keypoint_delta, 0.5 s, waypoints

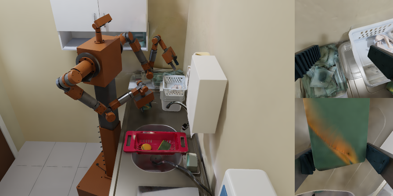R -6 1120 1488, 17 96 24, 83 -27 50, 71. L 247 878 1778, 55 81 -19, -34 0 -94, 88. Camera 1306, 0 56 83, 100 0 0

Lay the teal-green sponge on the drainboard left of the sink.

R498509505485505491512496510 L500500500
